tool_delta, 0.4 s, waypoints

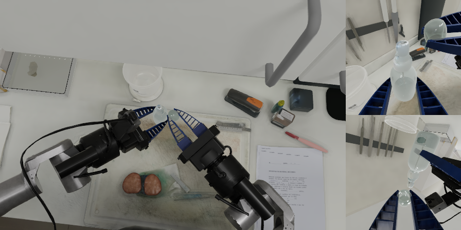R 3 720 227, -64 1 77, -73 30 -61, 20. L -38 804 252, 80 27 53, 55 -1 -83, 41. Camera 986, 0 95 30, 100 0 0

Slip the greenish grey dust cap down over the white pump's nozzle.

R481504514499495510490 L500500500500499500489
